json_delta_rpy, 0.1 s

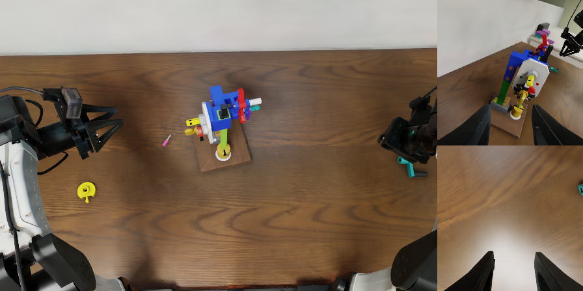R 349 -375 188, 33 6 -94, -45 -87 -21, 35. L 368 245 315, 47 -86 -19, -83 -50 24, 35. Camera 50 42 932, 38 -1 -93, -3 -100 0

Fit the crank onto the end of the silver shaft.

{"right": {"position": {"x": -0.7, "y": -22.7, "z": -13.6}, "rotation": {"roll": -1.3, "pitch": 2.6, "yaw": 3.2}, "grip": 0.40}}
